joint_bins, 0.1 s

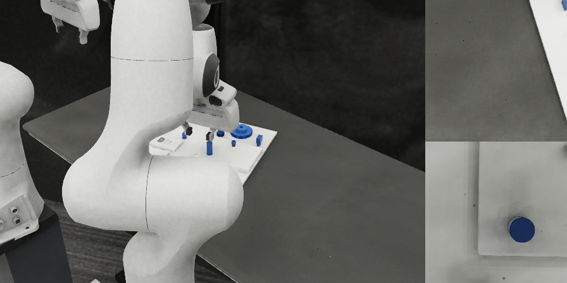R joints 37 20 -1 -133 1 154 63, 423 58 105, 1 1 -100, 30 -96 -1, 45. L joints 10 -31 13 -154 10 121 62, 324 400 305, -5 1 -100, -2 -100 -1, 78. Camera -382 -705 840, 62 55 -57, 66 -75 0

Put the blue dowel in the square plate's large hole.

127 128 128 129 128 127 127 121 128 128 128 128 128 128 128 255
